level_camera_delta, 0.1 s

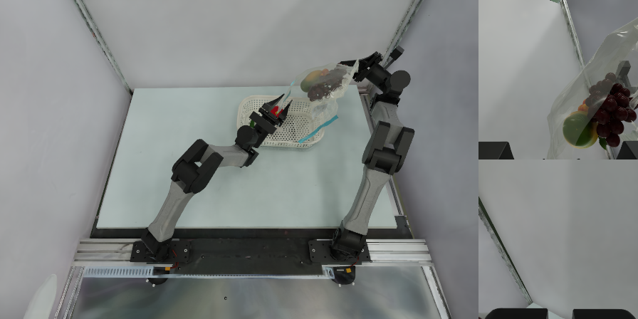R 348 658 763, -72 -25 65, 52 43 74, 0. L 141 699 644, 60 -55 58, 78 24 -58, 30. Camera 955, -3 87 50, 100 3 0

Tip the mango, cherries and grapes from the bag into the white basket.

R496495488502497495500 L496490506502495494470
